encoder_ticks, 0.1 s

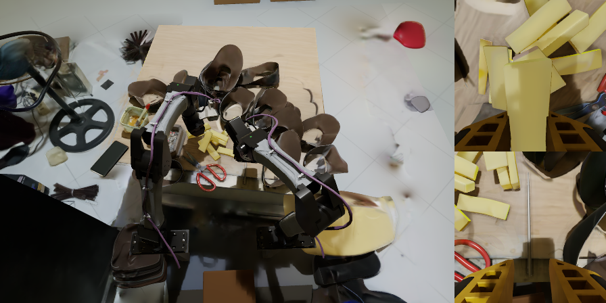R joints 31 83 63 -53 14 37, 280 -105 123, 36 -6 -93, -14 -99 1, 27. L joints -16 125 112 -73 7 51, 415 87 100, 4 -13 -99, -93 -37 1, 24. Camera -145 -29 963, 47 0 -88, -4 -100 -2
2404,2993,2762,1440,2209,2473,27,1860,3467,3323,1214,2123,2630,24

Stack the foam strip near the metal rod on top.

2404,2993,2762,1440,2209,2474,27,1870,3496,3361,1205,2122,2639,20
